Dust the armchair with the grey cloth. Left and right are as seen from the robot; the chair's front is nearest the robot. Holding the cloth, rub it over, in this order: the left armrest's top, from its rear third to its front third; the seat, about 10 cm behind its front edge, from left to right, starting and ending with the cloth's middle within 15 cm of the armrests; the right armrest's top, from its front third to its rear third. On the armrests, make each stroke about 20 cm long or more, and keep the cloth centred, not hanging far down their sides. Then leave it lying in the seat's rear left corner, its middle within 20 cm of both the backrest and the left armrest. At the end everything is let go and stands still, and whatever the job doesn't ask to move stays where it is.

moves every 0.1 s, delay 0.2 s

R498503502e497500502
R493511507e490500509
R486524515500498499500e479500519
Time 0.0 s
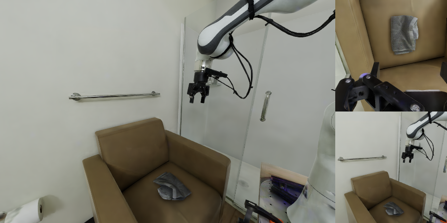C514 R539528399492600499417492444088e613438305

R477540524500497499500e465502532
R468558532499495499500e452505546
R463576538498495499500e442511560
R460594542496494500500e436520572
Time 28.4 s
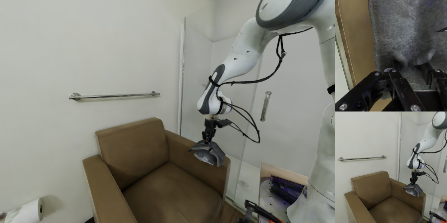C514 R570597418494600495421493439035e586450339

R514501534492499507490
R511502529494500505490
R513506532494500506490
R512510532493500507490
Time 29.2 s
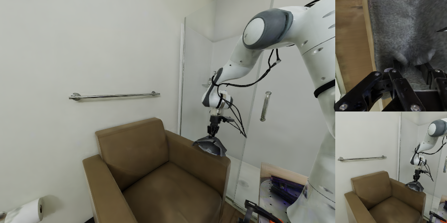C514 R582599434482597484424476440035e590458354

R497540521496500502490
R496543516497500502490
R495543513
R493531509
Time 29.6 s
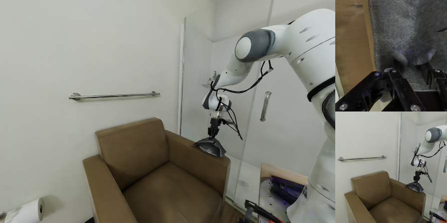C514 R583608440480596482424473441035e590466362

R490518511
R483506519
R476501525500503500490
R467501533501505500490
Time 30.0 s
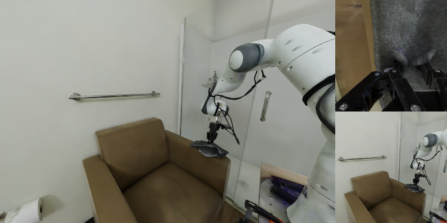C514 R583615442479596479425471440035e589473368

R462504537501506500490
R462505537500507500490
R462504537500507500490
R462504538500507500490
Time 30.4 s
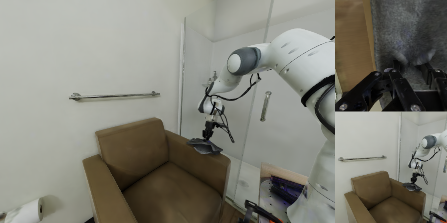C514 R574615451478596483424472441035e587477370

R462503537500507500490
R461504538500507500490
R461504538500507500490
R462503537500507500490
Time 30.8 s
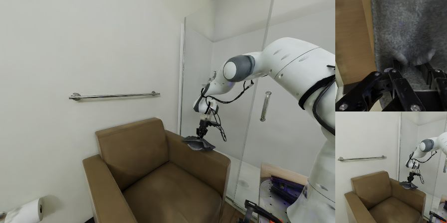C514 R565615461476596485422472444035e585483373

R461503538502508501490
R460503538504508502490
R460503537505508502490
R460503538506508503490
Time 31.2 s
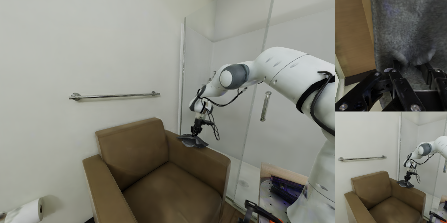C514 R555615472473596490420472447035e584491376

R460503541508509503490
R460504541508509503490
R460504541509509504490
R459503541510508505490
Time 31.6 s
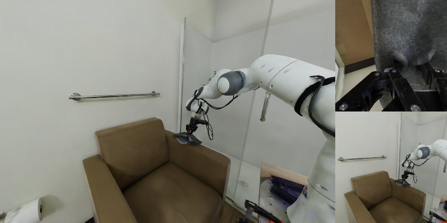C514 R546614482469595497418472450035e582498378

R460503540511507505490
R468504531508506504490
R471504527507505504490
R474504524506505503490
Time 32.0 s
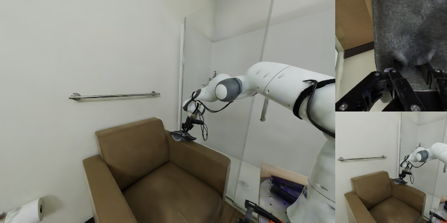C514 R537614492465593507417473451035e581505379

R475504523506505504490
R477504521506505503490
R479504518505505503490
R481504516504505503490
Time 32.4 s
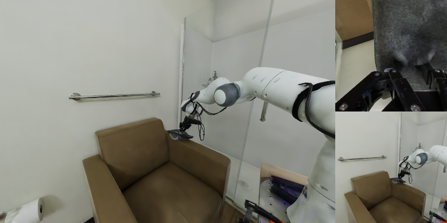C514 R533613497463592512417473451035e581511380

R482504514504505503490
R482504513504505503490
R483504513504504503490
R484504511503504502490
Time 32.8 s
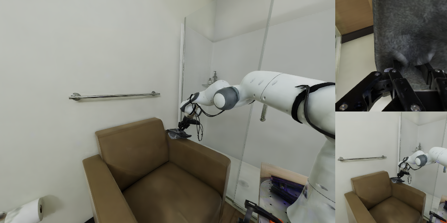C514 R530613500461591515417473451035e581515380

R486504509503504502490
R488505507502504502490
R489504505502503501490
R490504504501503501490
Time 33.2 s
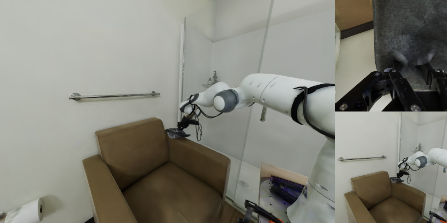C514 R528613502461590517417473451035e581517381

R490504503501503501490
R491504503501503501490
R492504502501503501490
R494504500
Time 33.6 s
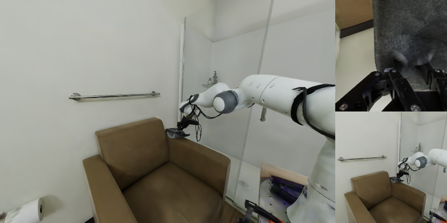C514 R528613503460590518417473452035e581519381

R495503499
R495503499
R496503499
R496503498
